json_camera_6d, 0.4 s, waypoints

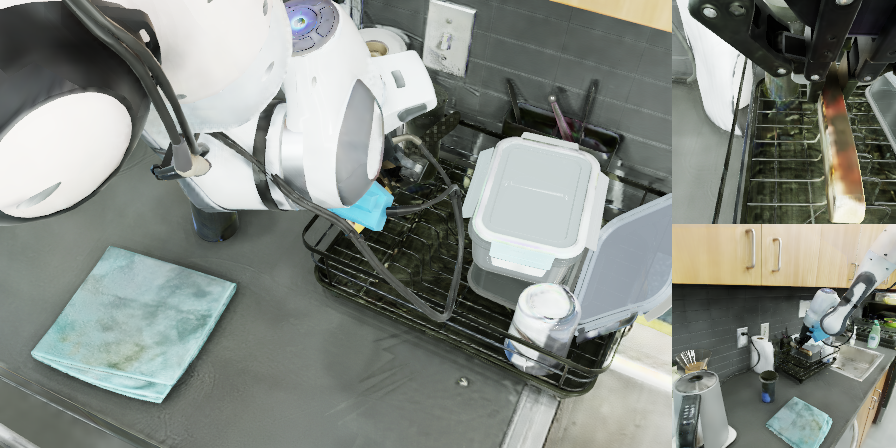R 61 -54 1017, 26 34 90, 85 36 -38, 16. Camera 918, 0 -65 -76
{"arm": {"position": [0.061, -0.054, 1.017], "rotation": [0.454, -0.871, 0.190, 0.851, 0.360, -0.382], "gripper": 0.016}}

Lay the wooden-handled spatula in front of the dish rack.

{"arm": {"position": [0.015, 0.046, 0.915], "rotation": [0.670, -0.718, 0.190, 0.536, 0.291, -0.793], "gripper": 0.000}}
